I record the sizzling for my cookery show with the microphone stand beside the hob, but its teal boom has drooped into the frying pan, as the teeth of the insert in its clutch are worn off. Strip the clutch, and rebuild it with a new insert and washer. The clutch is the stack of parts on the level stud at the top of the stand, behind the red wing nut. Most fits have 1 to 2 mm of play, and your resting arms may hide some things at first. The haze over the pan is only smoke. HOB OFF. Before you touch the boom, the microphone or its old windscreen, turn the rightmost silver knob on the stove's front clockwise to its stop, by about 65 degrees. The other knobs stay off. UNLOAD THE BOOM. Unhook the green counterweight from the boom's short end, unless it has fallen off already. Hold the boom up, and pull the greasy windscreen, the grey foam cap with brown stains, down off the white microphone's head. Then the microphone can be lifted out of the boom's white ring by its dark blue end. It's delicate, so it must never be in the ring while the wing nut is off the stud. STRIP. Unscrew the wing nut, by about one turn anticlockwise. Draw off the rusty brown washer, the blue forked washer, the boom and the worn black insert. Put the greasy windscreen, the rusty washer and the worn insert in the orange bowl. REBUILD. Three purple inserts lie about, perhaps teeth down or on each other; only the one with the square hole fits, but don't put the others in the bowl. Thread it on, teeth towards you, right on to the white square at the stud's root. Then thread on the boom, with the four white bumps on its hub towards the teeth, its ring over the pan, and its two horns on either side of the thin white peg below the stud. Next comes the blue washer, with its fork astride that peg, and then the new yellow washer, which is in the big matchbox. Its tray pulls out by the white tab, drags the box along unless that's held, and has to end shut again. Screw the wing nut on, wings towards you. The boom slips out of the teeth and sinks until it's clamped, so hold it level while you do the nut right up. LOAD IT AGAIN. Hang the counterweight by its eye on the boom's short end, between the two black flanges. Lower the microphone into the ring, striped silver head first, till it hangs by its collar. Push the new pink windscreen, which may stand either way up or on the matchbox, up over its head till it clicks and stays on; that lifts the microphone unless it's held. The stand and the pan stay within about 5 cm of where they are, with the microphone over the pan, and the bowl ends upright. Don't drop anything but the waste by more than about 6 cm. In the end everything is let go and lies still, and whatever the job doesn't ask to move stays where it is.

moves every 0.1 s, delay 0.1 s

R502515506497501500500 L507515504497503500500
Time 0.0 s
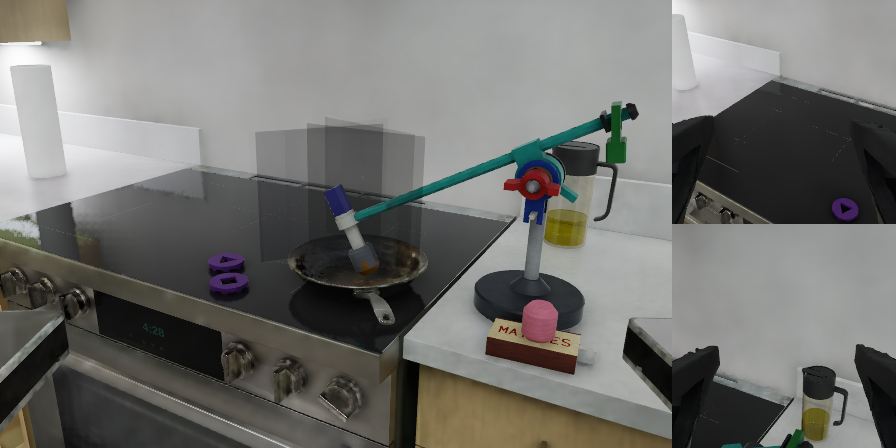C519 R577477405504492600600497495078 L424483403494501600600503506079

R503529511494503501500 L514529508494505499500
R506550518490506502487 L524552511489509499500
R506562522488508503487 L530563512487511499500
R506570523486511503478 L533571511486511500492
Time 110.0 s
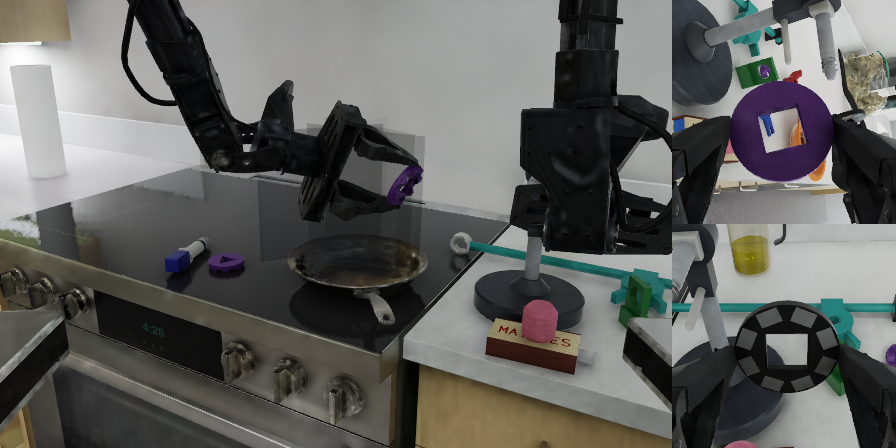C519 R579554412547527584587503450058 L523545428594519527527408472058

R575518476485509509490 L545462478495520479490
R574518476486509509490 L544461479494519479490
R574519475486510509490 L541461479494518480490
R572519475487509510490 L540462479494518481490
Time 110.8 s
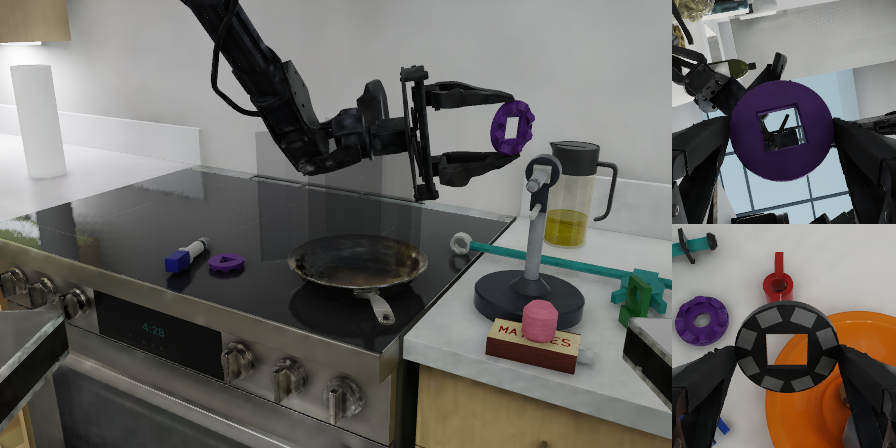C519 R633567395555563555569502428058 L548527413598482489481403488058

R541523487491503507490 L502490504502500497490
R530525491493502505490 L501490504502499497490
R515526496496500503490 L501490504503499497490
R506526500 L501491504502499498490
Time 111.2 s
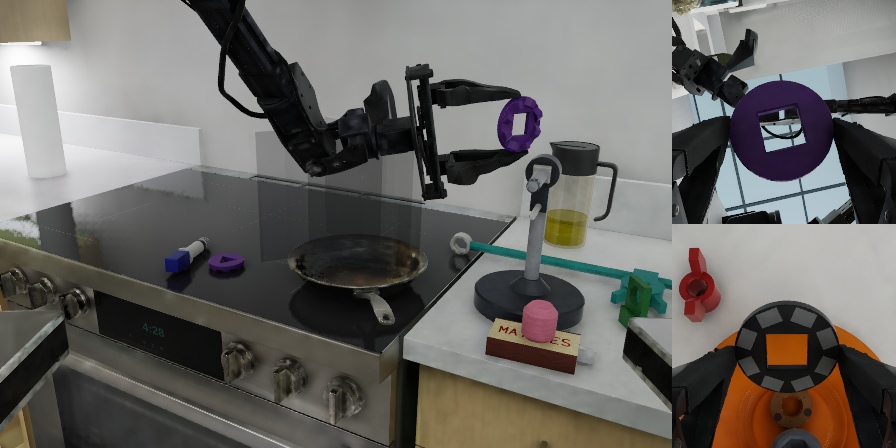C519 R644575391553571547566500425058 L548526413597481488479403489058

R502518501 L501492503502499498490
R501509502 L500493503
R501504502 L500495501
R501502502 L500496501
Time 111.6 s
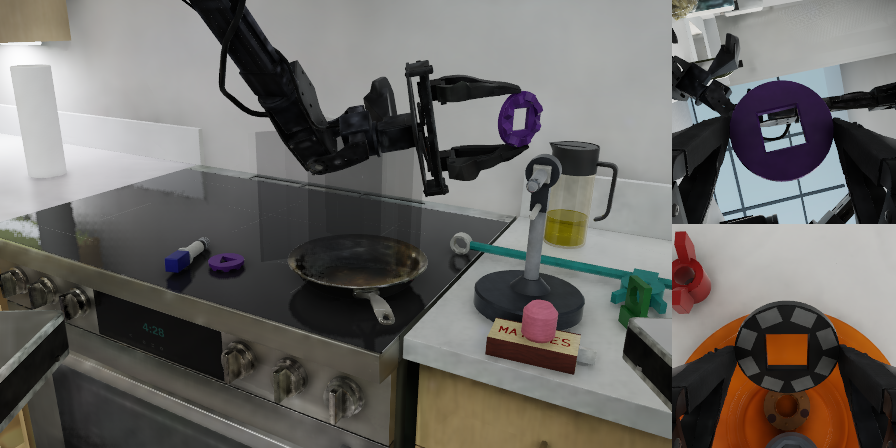C519 R645579391552571547567500426058 L548525414597480489478403488058

R501502501 L500497500
R501502502 L500497500
R501501501 L499498501
L500497500
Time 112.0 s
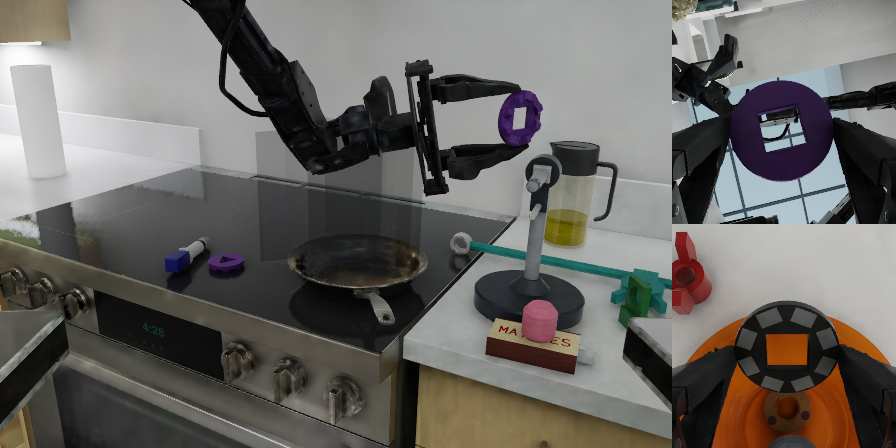C519 R645579392552571547567500426058 L548525414597480489478403487058

hold
L500497500
L500497500
hold
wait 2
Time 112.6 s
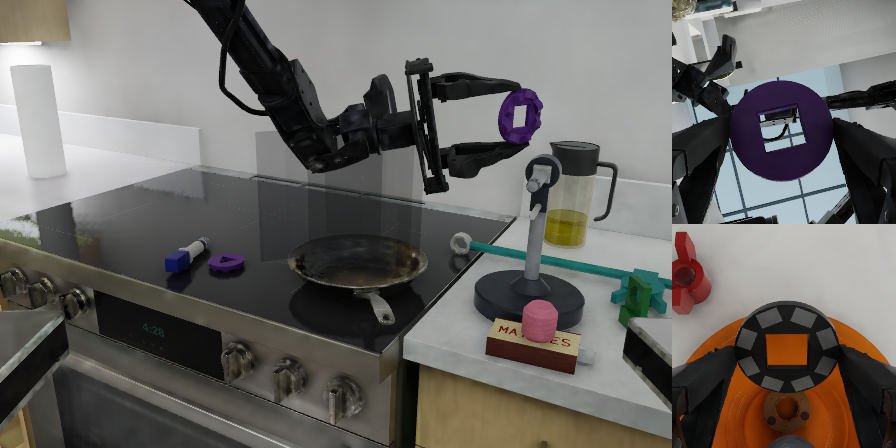C519 R645579392552571547567500426058 L548524414597479489478403487058

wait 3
R500500500500500500518
R500500500500500500518
R499501500500500500513
hold
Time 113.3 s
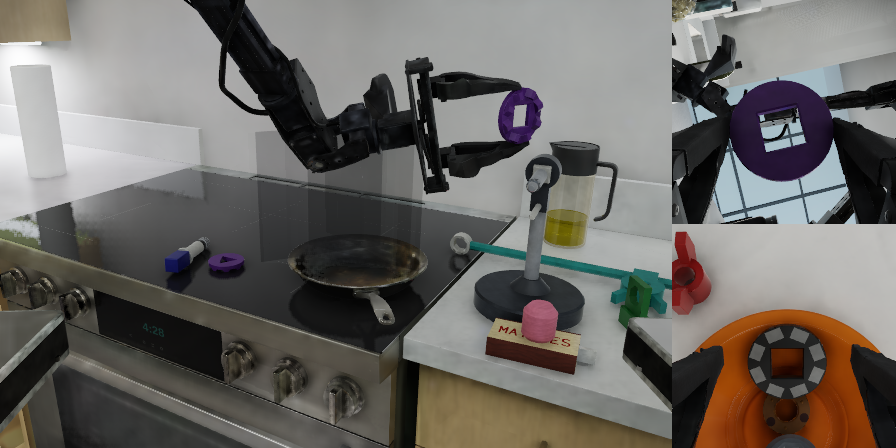C519 R645579392552571547567500426074 L548524414597479489478403487058

hold
hold
hold
hold
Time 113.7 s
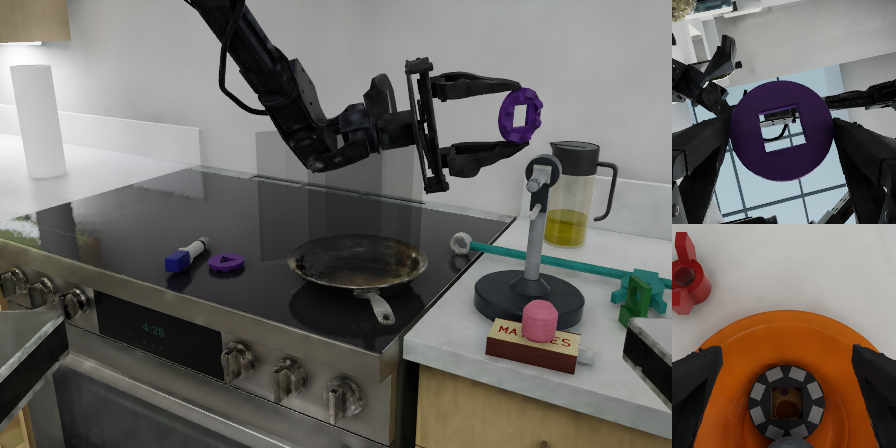C519 R645579392552571548567500426075 L548524414597479489478403487058

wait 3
R493487502502496499500
R487475503504493499500
R468462509510484497500
R451457512515477496500
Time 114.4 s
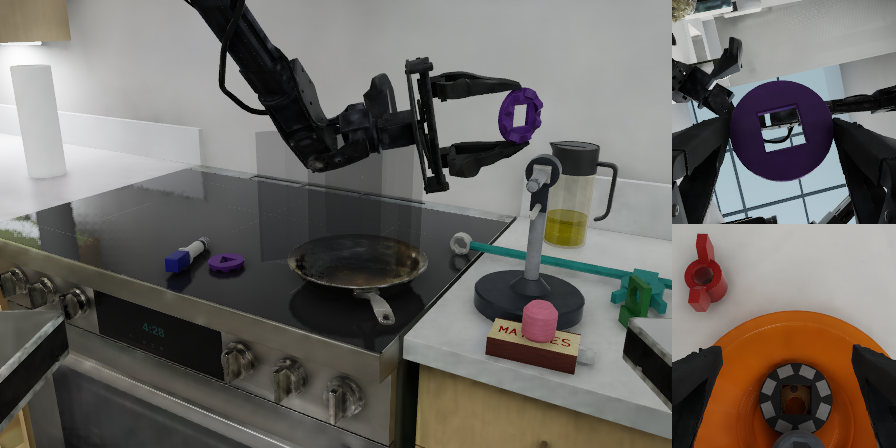C519 R640573393548568555574502433075 L548524414597479489478403487058

R438457514517473496500
R432459514518472497500
R430461513517473498500
R428461513517472498500
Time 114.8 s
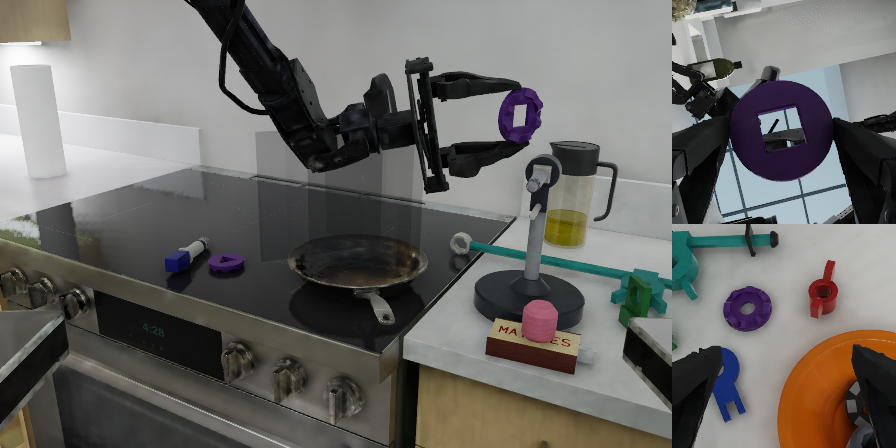C519 R618559398528552581592510461075 L548524414597479489478403487058

R428461512517472499500
R425462512517470499500
R425462510517469499500
R425461508517468500500
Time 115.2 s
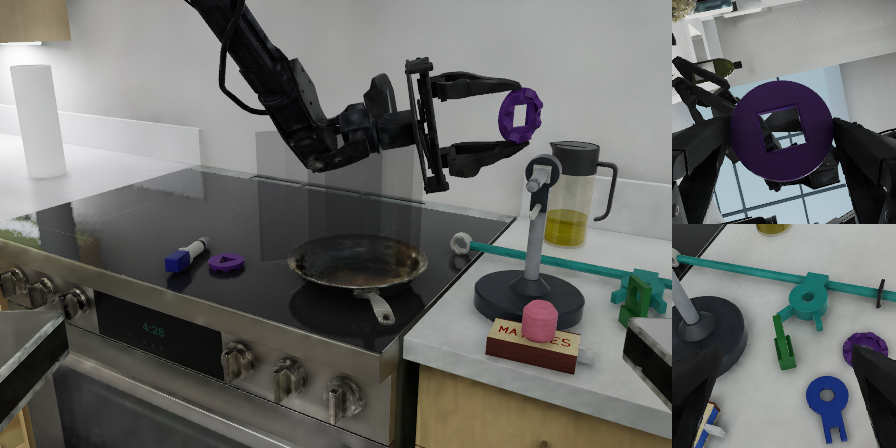C519 R594545402499532595599513497075 L548524414597479489478403487058

R424461505518468500500
R424462501518468500500
R430465497517471499500
R435468494515475498500
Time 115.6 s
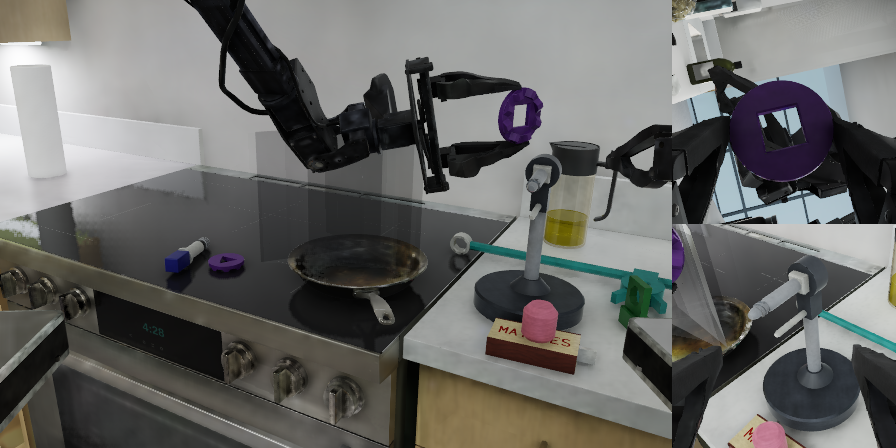C519 R570531403464511592593508536075 L548524414597479489478403487058

R446475495513481499500
R454481496510485499500
R470490504505492500500
R480496511502496500500
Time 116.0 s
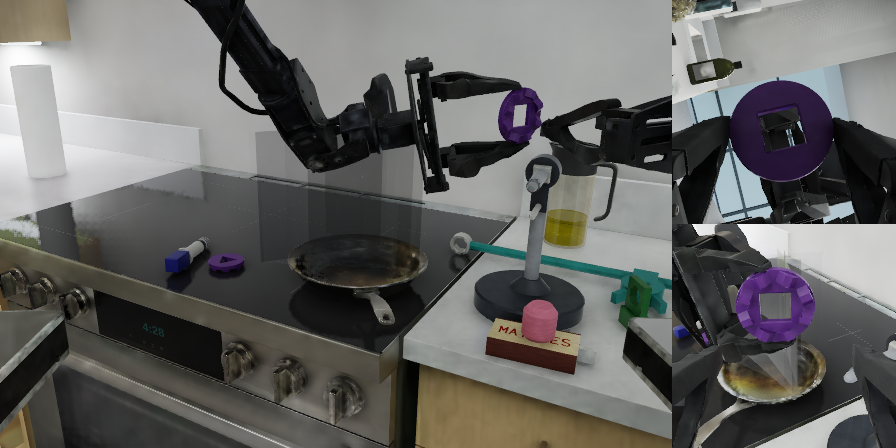C519 R554524402447500585585500553075 L548524414597479489478403487058

R486499516
R487500517
R491501512
R496502505
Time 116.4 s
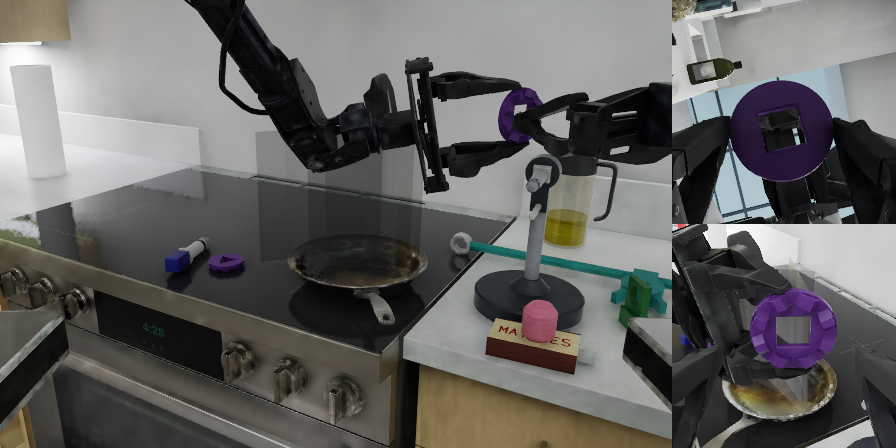C519 R549523407446500584584499554075 L548524414597479489478403487058

R499502502
R500503501
R499502501
R498502500
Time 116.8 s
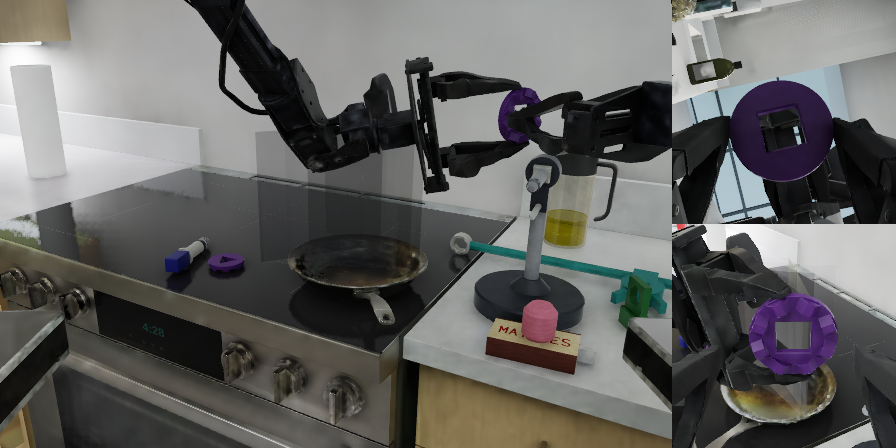C519 R549523408446499584584499554075 L548524414597479489478403487058

R499502501
hold
hold
hold
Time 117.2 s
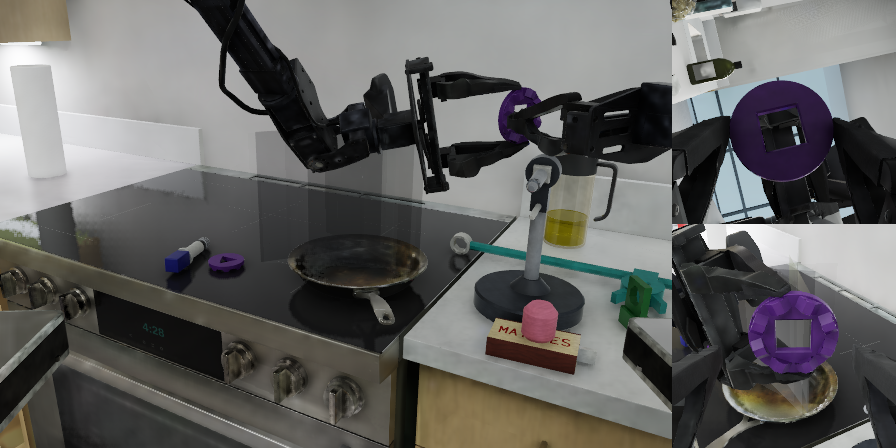C519 R549524408446500584584500554075 L548524414597479489478403487058

hold
R500502504
R498503507
R498503509499499500500
R498503510
R497501509
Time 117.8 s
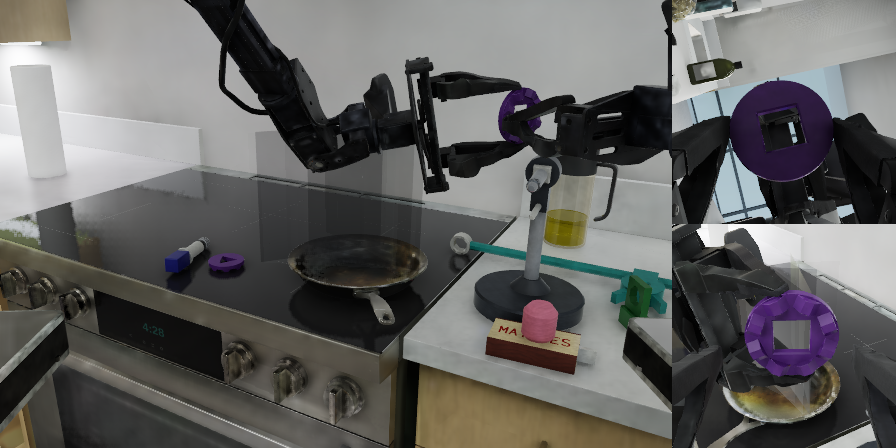C519 R548525411445501584584501555075 L548524414597479489478403487058

R495501508
R495500508
R496500509
R498500506
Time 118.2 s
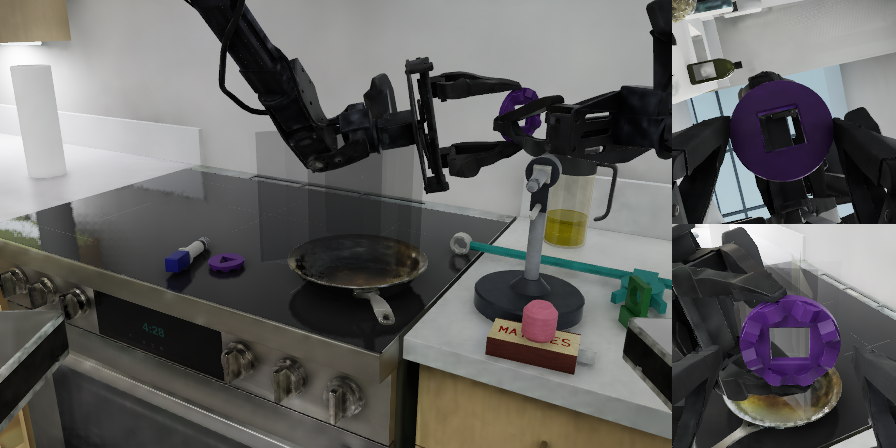C519 R547525413445501583583501555075 L548524414597479489478403487058

R499499503
hold
hold
hold
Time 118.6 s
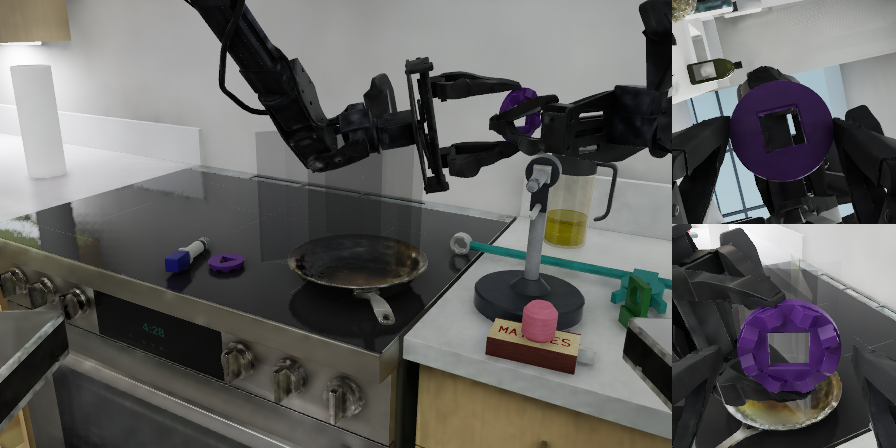C519 R546525414445501583583501555075 L548524414597479489478403487058

hold
R501499500500500500470
R501499500500500499470
R501499500500500499482
R500499500501500500488
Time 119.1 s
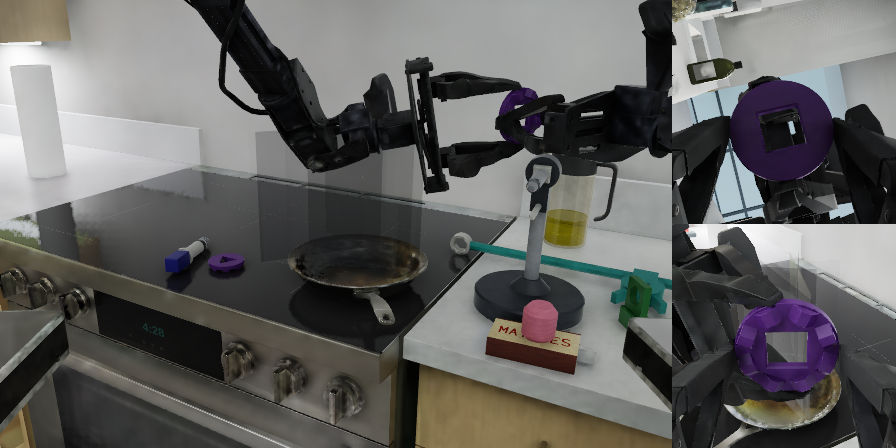C519 R546525414445502584584501555058 L548524414597479489478403487058

R500500499501500500488
R501499500501500500488
hold
hold
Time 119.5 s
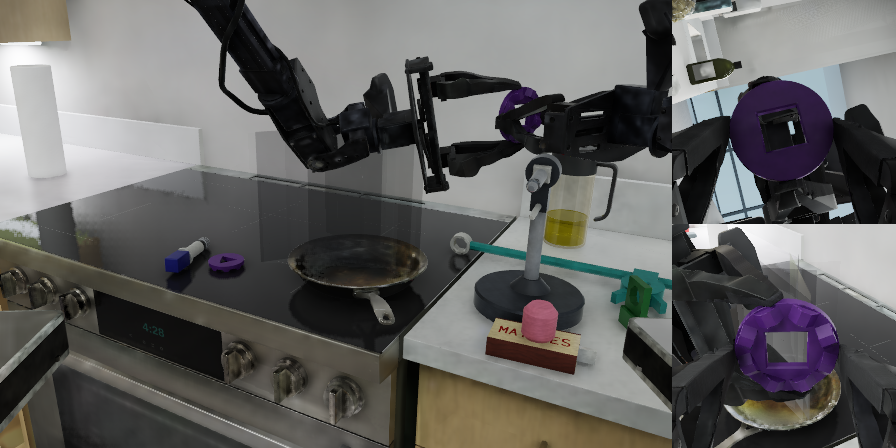C519 R546525414445501583583501555058 L548524414597479489478403487058

hold
hold
hold
L500500500500500500520
L500501499500500500520
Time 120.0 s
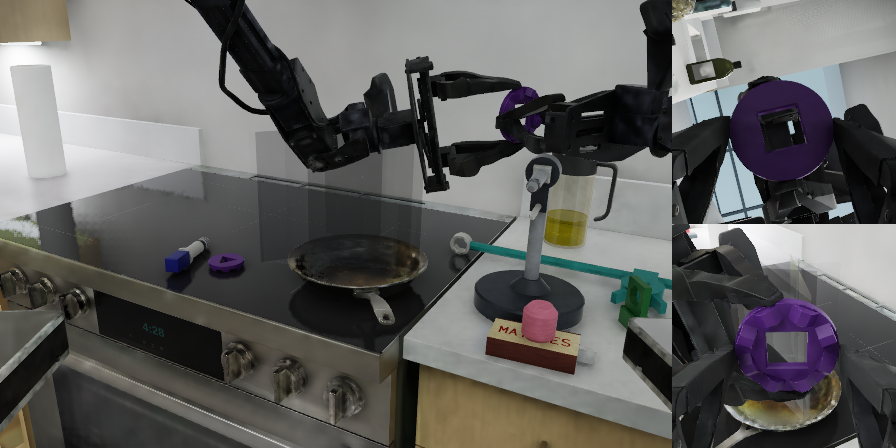C519 R546525414445501583583500555058 L548524414597479489478403487062

L499500501500500500515
hold
hold
hold
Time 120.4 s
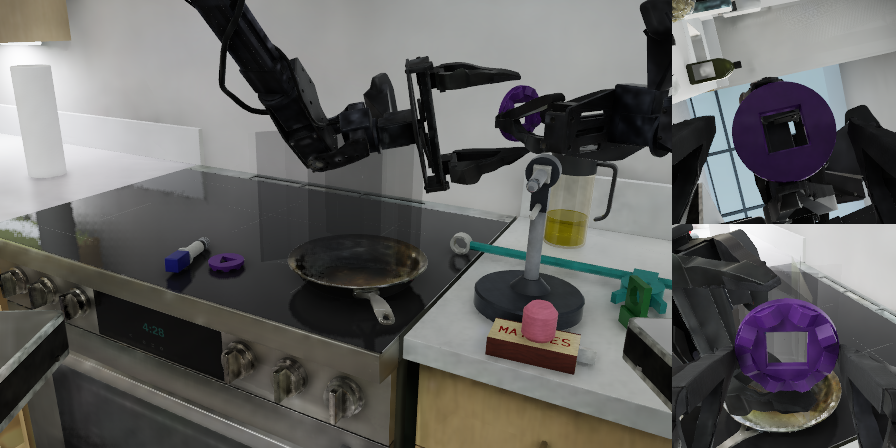C519 R546525414444501583583500556058 L548524414597479489478403487077

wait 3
L488503503
L476506506
L465508511502498502500
L460509513505496503500
L461509507521488511493
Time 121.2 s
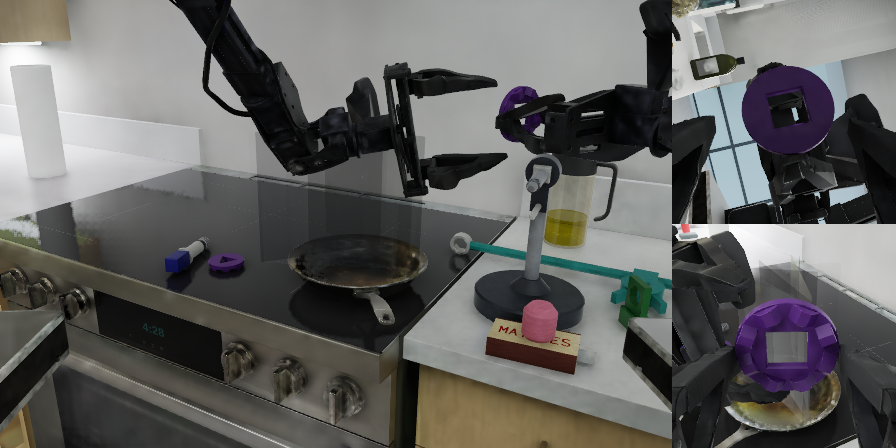C519 R546525414445501583583500555058 L539527416598481489480403484077

L464512500536481519493
R502508505499509500490 L465513495544477526476
R504517509498517500490 L464516493545476529480
R503526511498525500490 L461517495543476530477
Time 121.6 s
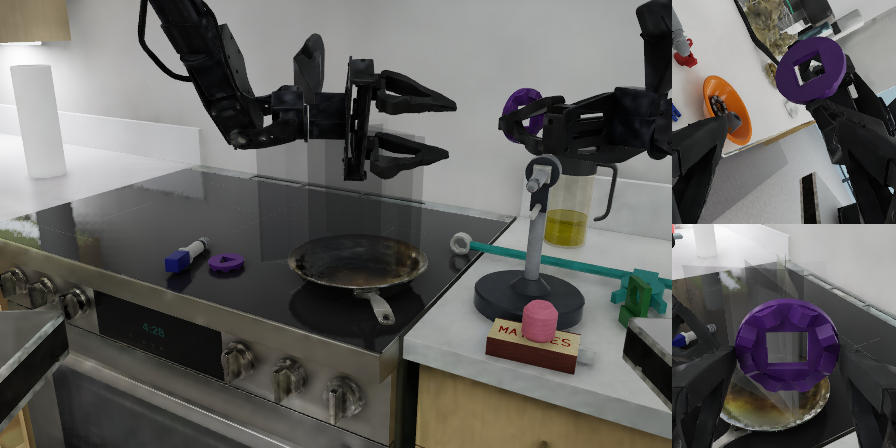C519 R548527417453501589589500547058 L526530417599508513515425436053

R503521505498519500490 L474514496525485520487
R506525506498524499490 L475515494524486520493
R512529509499530499490 L472515494528485523500
R505523505501524499490 L480511494518490516500
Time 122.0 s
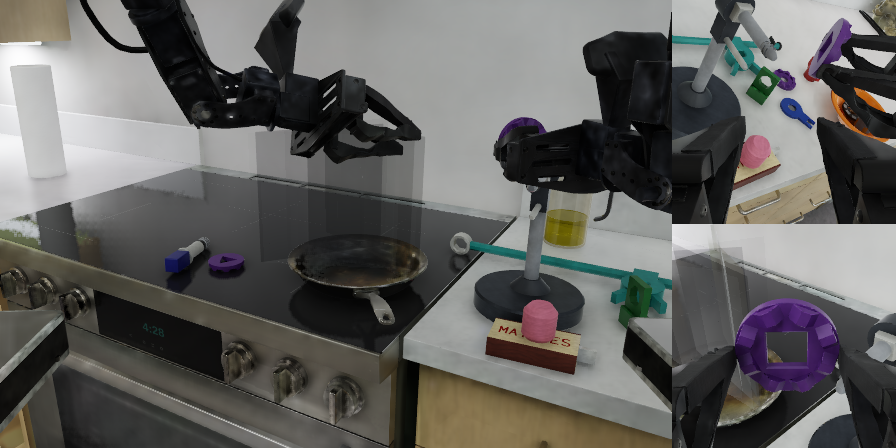C519 R550537420482505598598501518058 L516533417588524540546466418041

R503525504502526499490 L480511495516490516500
R510527505502532499490 L478512497517490517500
R506530504502534500490 L478512495517490517500
R505524501503530500490 L486511495508494510500
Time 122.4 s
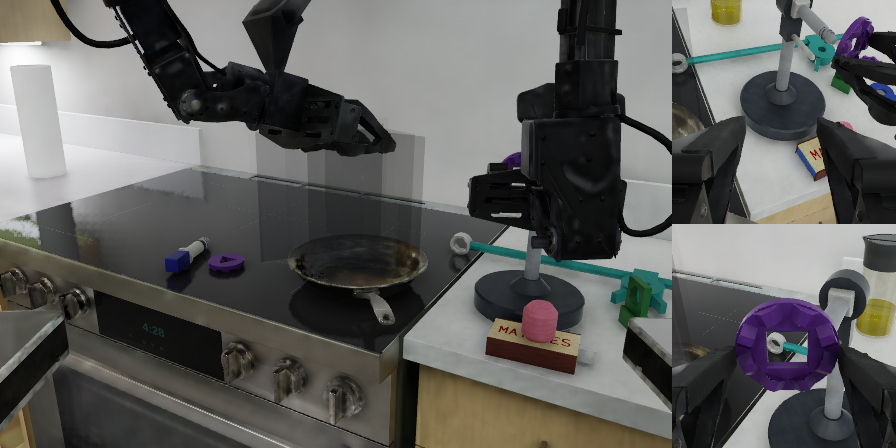C519 R552547423517502599599500483058 L509534416578529556560497420041

R507518501503527500490 L492510495501497505500
R507510503502518500490 L496509496498499502500
R505504506501511501490 L498510495
R506499508501505501490 L499509496
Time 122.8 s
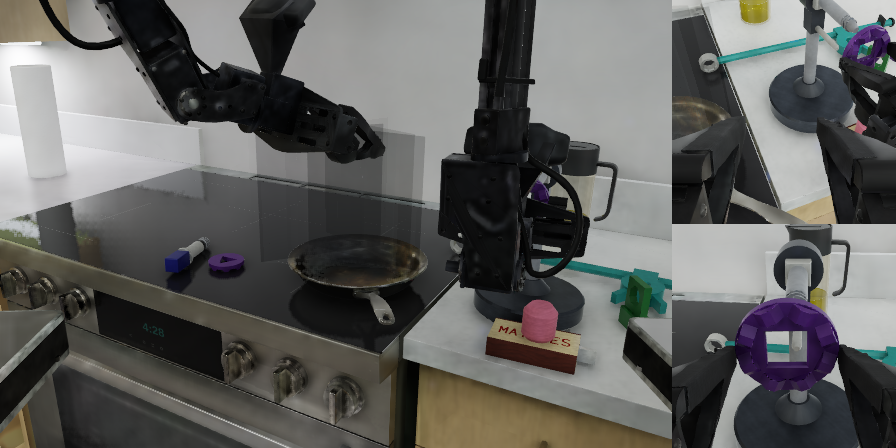C519 R554552424540500591591501460058 L507534416575529559562501421041

R507495509 L500510495
R508494509 L500508496
R507493509 L500507497
R503492506 L499506498
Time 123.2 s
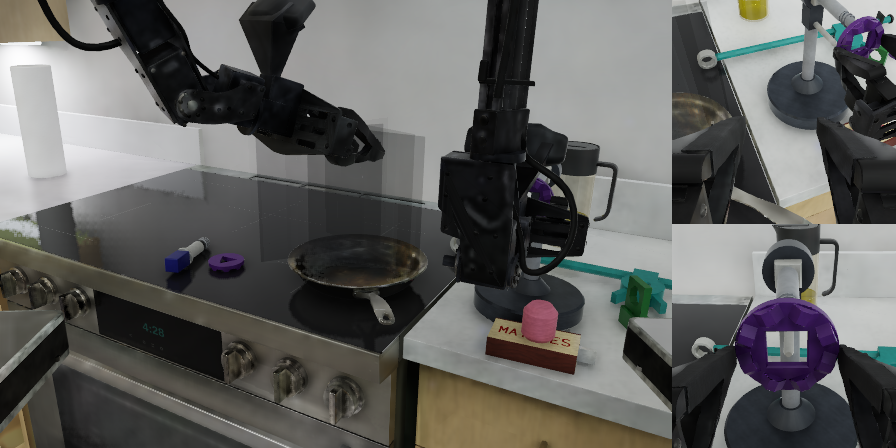C519 R556553426542501591591500458058 L507535415575530559562500421041

R500492504 L500504499
R498491503 L499503500
R497492503
R499492503
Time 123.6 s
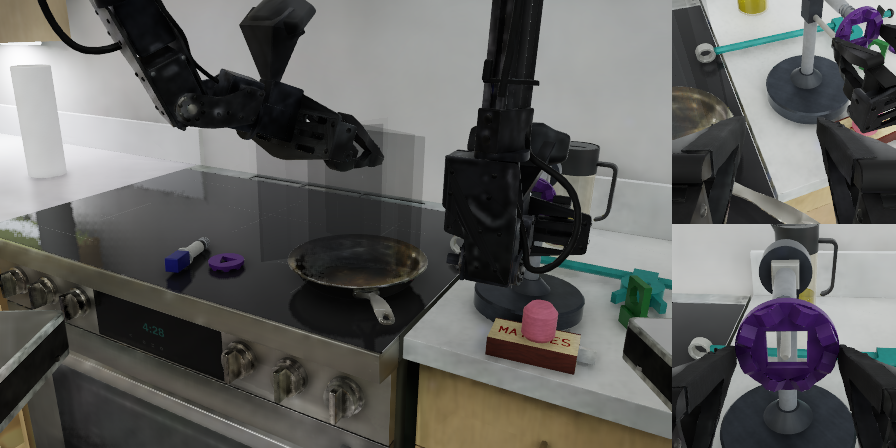C519 R556552427542501591591500458058 L507536415575531559562500421041

R499494502
R500497501
R500498500
hold
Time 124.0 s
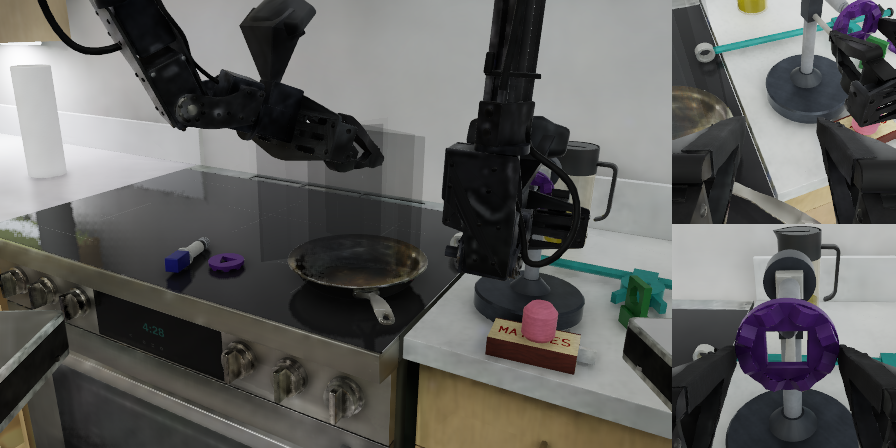C519 R556551428542500591591502458058 L507536415575531559562500421041

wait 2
R501499500
R501499501
R502499501
R502499501
R502500501499500499490
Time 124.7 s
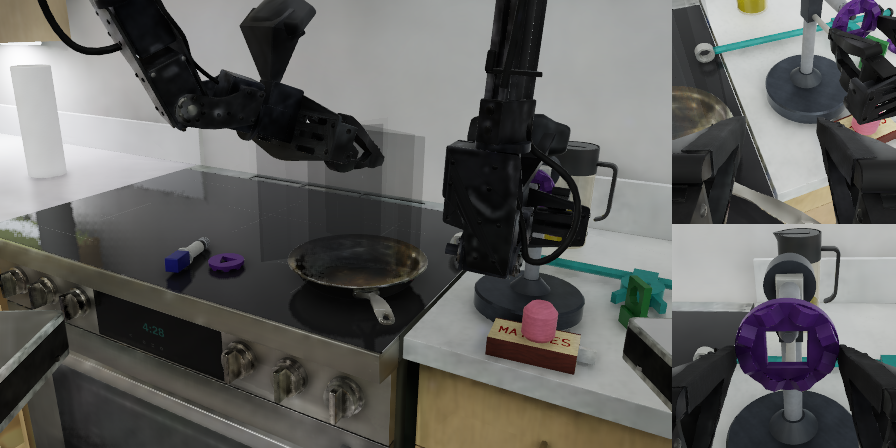C519 R556550428542500591591502458058 L507536415575531558562500421041

R501499502
R502499502
R502500501
R502500501
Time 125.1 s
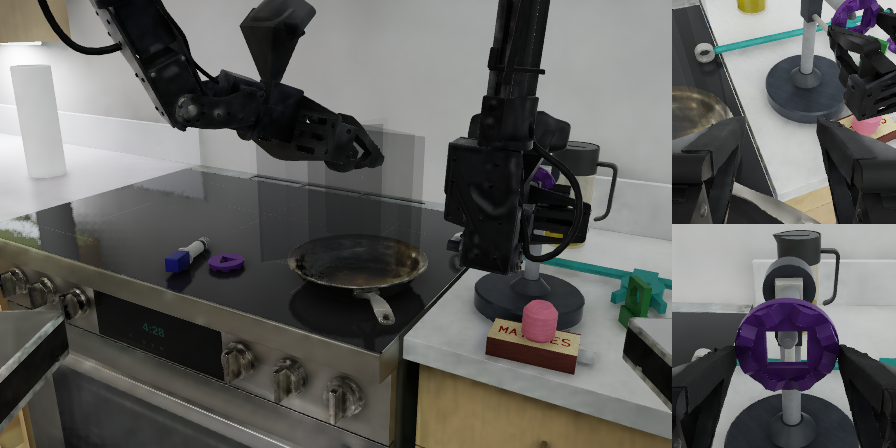C519 R557550429542500591591501458058 L507536415575531558562500421041

R502500501
R502500503
R503500504
R503501505
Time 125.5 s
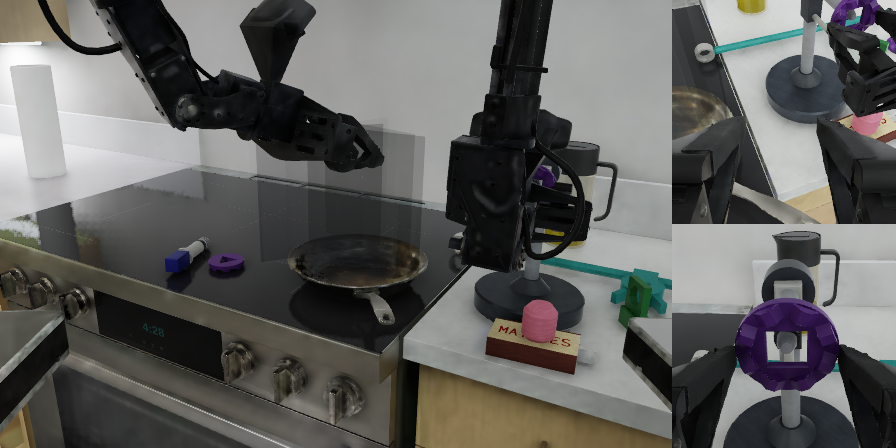C519 R558550429542500591591501458058 L507536415575531558562500421041

R502501505
R502500507
R502500508
R502500506
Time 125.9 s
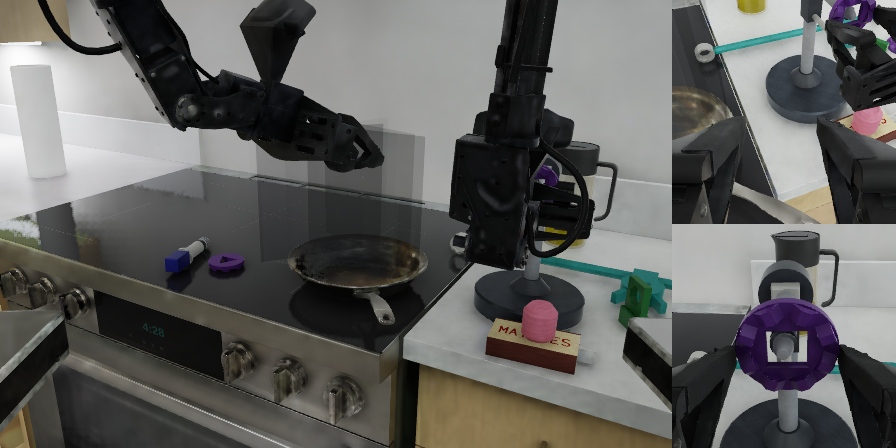C519 R559550431542500591591500458058 L507536415575531558562500421041

R502500506
R501501507
R502500508
R503500508
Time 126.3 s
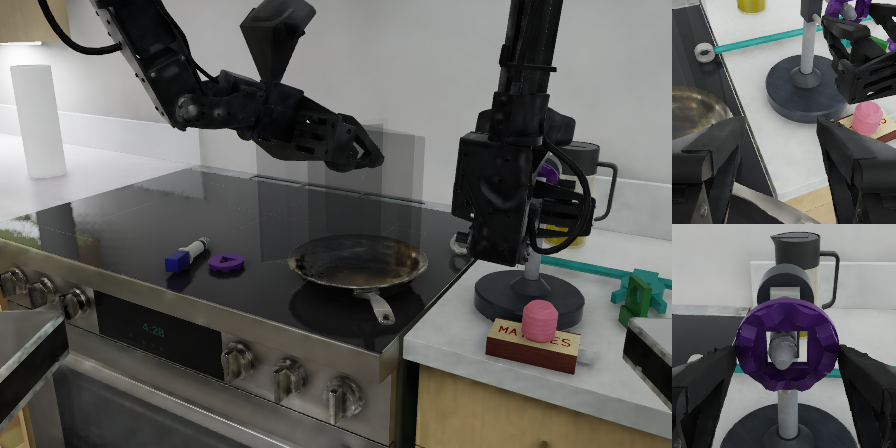C519 R560550433542500591591500458058 L507536415575531558562500421041

R503501508
R502501507
R502501507
R502501508
